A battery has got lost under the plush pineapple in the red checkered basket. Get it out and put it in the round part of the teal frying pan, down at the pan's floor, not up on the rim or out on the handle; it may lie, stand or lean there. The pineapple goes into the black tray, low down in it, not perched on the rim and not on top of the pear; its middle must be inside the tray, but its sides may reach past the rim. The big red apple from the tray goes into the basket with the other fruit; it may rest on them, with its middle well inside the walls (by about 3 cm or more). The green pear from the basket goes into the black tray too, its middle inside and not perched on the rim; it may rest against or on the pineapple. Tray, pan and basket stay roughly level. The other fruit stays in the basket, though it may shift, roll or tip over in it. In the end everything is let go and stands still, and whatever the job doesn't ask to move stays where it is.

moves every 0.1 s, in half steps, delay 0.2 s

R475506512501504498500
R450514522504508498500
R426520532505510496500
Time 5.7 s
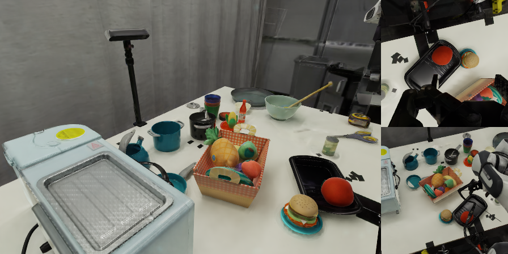C529 R607551370488595473422474443088e669448288

R410522538506512494500
R403522544504514493500
R402522545504516493500
R403522548506516494500
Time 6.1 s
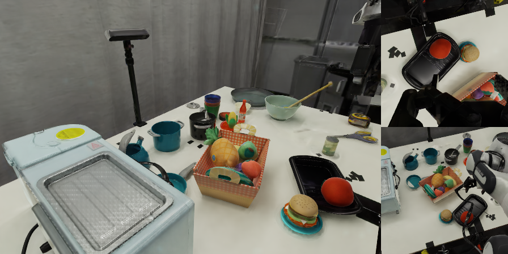C529 R599554373488596476420477445088e665448292

R403522548506516494500
R404522547506516494500
R404522547505516496500
R403522548505516496500
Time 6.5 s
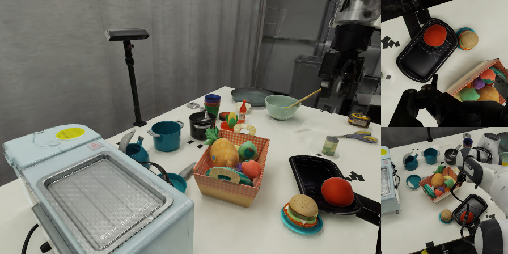C529 R586557379490598481416481449088e655448299

R401522547505516496500
R401522547503516495500
R400524546503516495500
R401524547505516496500
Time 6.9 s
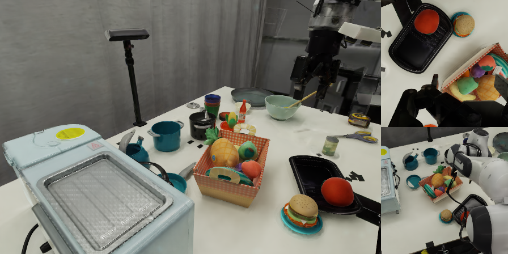C529 R574561384492598485413485454088e646449306

R400524549505516496500
R401524547505516496500
R401524547506516494500
R401526547506516494500
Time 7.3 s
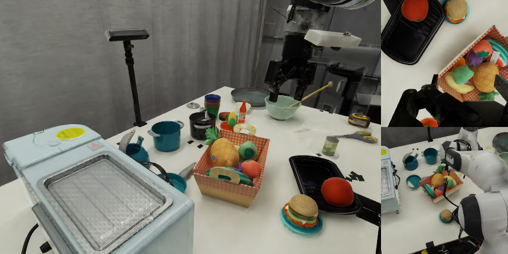C529 R561564390493599488410489459088e636452312

R400526549506516494500
R402526550509516494500
R403526551509516494500
R405526552509514494500
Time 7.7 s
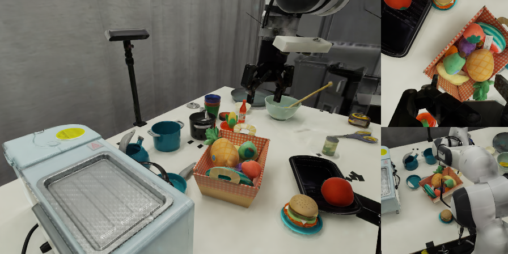C529 R548567394494599491407491465088e627457318

R407526553508514491500
R433518542507510493500
R438518538506510492500
R446514534504510491500
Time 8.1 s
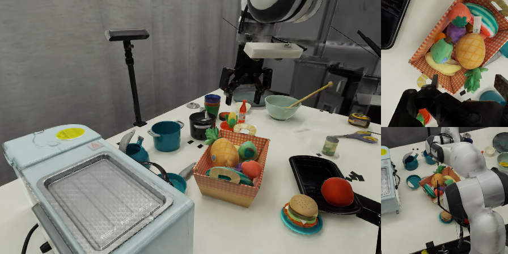C529 R535571400495600495405494471088e617463322

R450510532504510491500
R462508525503506492500
R467508521503506492500
R472506520503506492500
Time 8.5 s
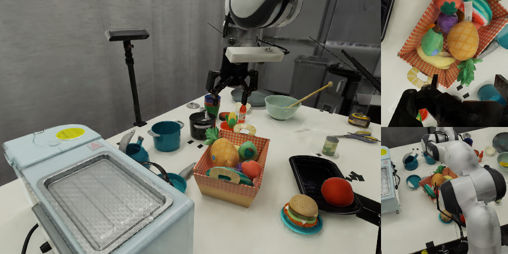C529 R527573404496600497403496474088e611469326

R475506519503506492500
R477504516503506492500
R480504516502504494500
R481504514502504494500
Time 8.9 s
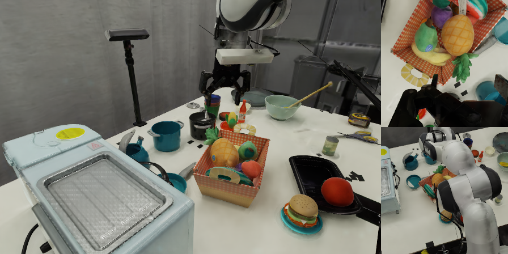C529 R523575406497600498403497476088e608472327

R483504515502504494500
R484504513503506492500
R489502509502504494500
R493502507502504494500
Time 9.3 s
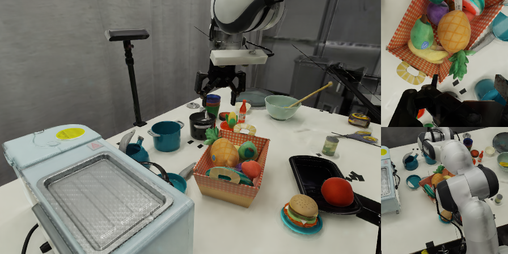C529 R520575407498600499403497477088e606475329

R498500506502502494500
R501498506502502494500
R504498505502502494500
R505498503502502494500
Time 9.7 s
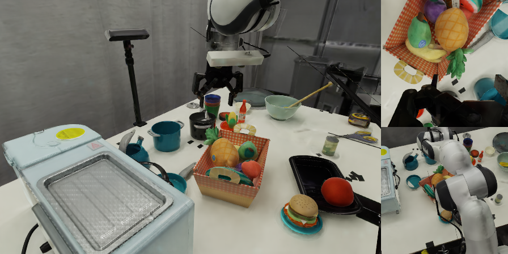C529 R519576408498600499403498478088e604477329

R502498504
hold
hold
hold
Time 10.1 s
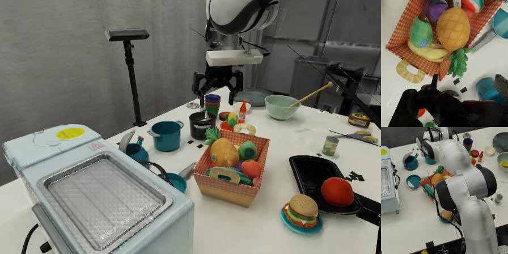C529 R519575408500600499402500478088e604477329

hold
hold
hold
hold
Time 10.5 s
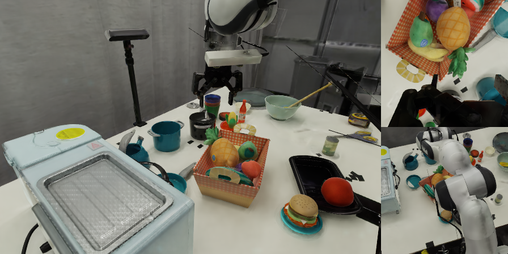C529 R519576409501600500402501479088e604478330

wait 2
R500530500500498500479
R500558500500498500479
R497586501499496502482
R495600504501494503492
R493580503502494504500
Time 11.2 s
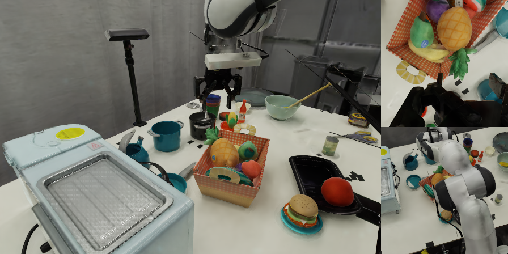C529 R519579409502600499402502479071e603479330

R493568500501494506500
R494556498500494507500
R495548497498494506500
R496536495498494506500
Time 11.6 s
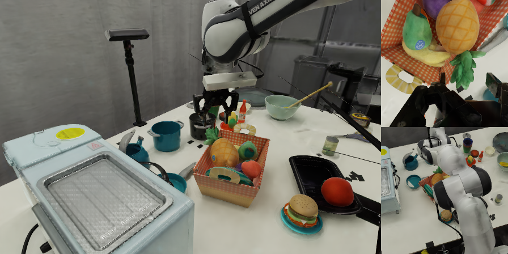C529 R519591409503600500402503478067e600484332

R494534494498496506500
R493530496497496508500
R492528494499496509500
R492526494499496509500
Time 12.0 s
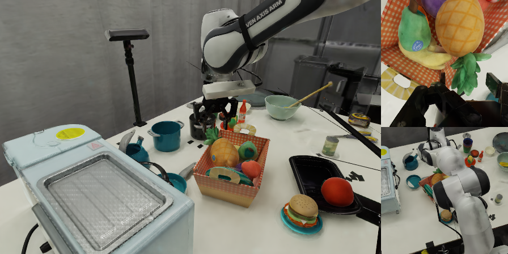C529 R520597410504600500403504478067e598486333

R493526493497496508500
R494526491497496508500
R494524491497496508500
R491520492497496508500
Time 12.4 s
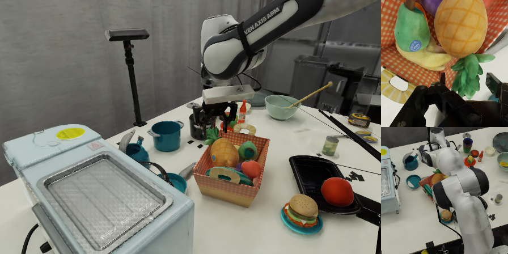C529 R520600410504600501403504478067e598488333

R491514492497496508500
R491508492496496509500
R491506492496496509500
R491504492496496509500
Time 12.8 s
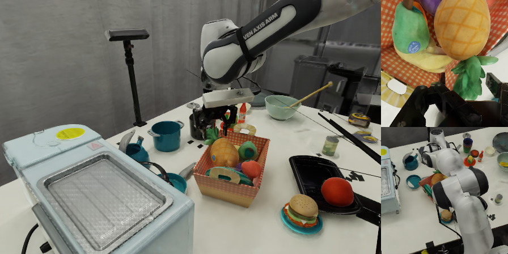C529 R520602410504600501403504478067e597489333

R496504492497498508500
R500504493497498505500
R503500495
R504496498
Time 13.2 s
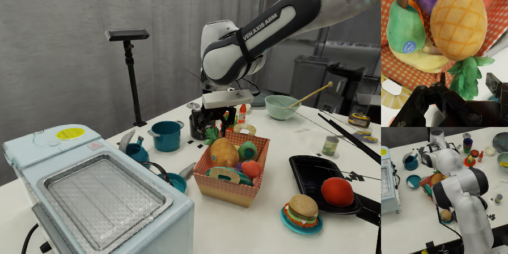C529 R518603409502600501403502476067e597489334

R504494498
R502492497
R501494496
R501494496
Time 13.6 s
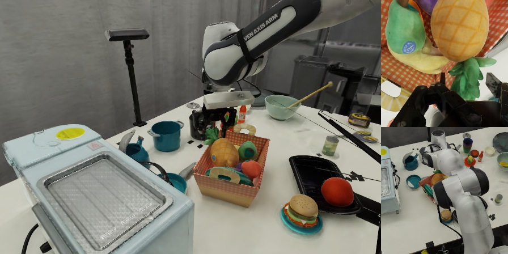C529 R518604410500600500403500476067e598489334

R502496497
R504498498
hold
hold
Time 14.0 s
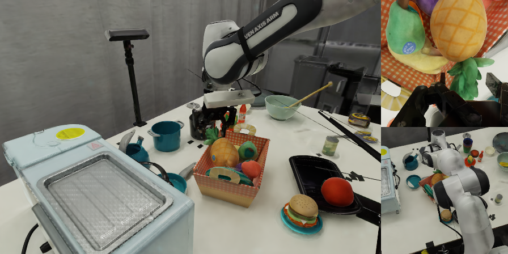C529 R518603409500600500403500476067e598488334

hold
hold
hold
R499500502500500500460
R499502502500500500460
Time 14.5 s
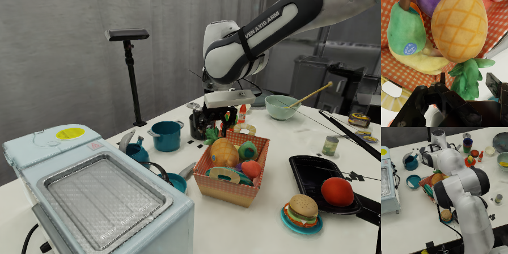C529 R519603409500600499403500476067e598488334

R499502502500500500460
R499502502500500500460
R499502502500500500460
R499502502500500500467
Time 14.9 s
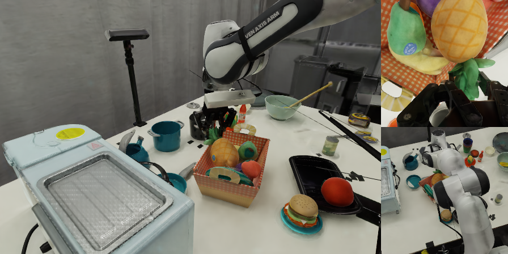C529 R519603409500600499403500476039e598488334

R499490502500500500474
R499480502500500500475
R502434501500500500475
R503392499
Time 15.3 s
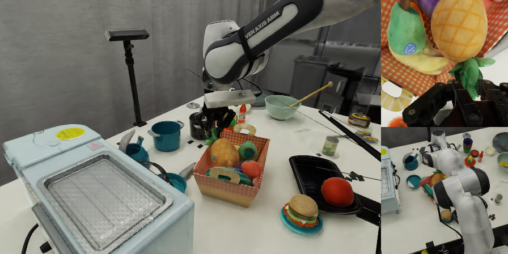C529 R519602409500600500403500476026e599487334

R524364497
R547352495499496497490
R574384489501484496490
R597422485501472496490
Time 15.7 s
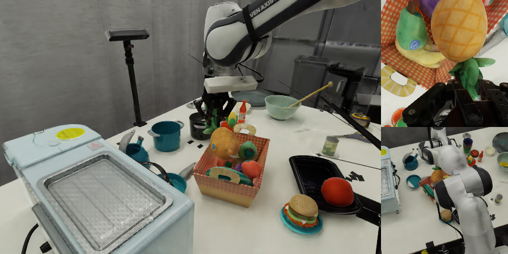C529 R518590409498600499403498476026e601482332

R611462481502466494490
R616488481502464494490
R614500484505466496490
R611504485504466498490
